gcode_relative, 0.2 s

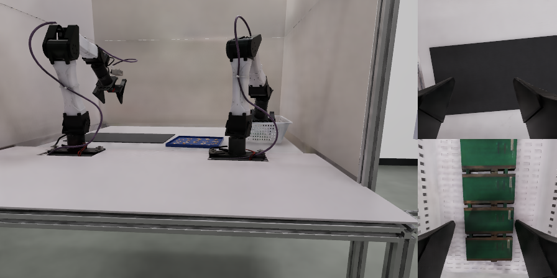R 337 -418 31, 64 0 -77, -2 -100 -1, 94. L 350 319 187, 69 -7 -73, -10 -99 0, 95. Camera -890 -273 226, 98 8 -18, 8 -100 0

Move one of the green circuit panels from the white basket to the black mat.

T1 G91 G1 X-2.7 Y-0.2 Z-1.5 A0.0 B0.5 C-0.1 S94.3
